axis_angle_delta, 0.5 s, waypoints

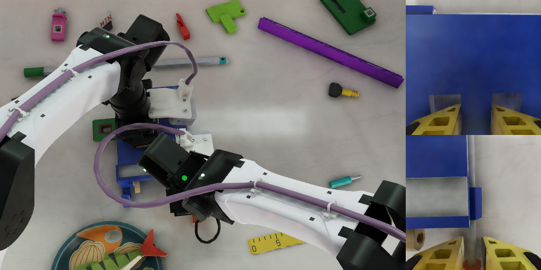R 265 -23 25, 31 5 -95, 9 -100 -2, 14. L 375 61 41, -3 -16 -99, -99 -9 4, 21. Camera 3 2 859, 40 -5 -91, -3 -100 4

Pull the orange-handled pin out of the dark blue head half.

right position: 1.3 0.2 -0.2; rotation: -0.12 -0.97 0.20 2.7; gripper: 1.5
left position: 0.7 0.1 0.1; rotation: 0.22 -0.97 0.02 2.0; gripper: 0.0
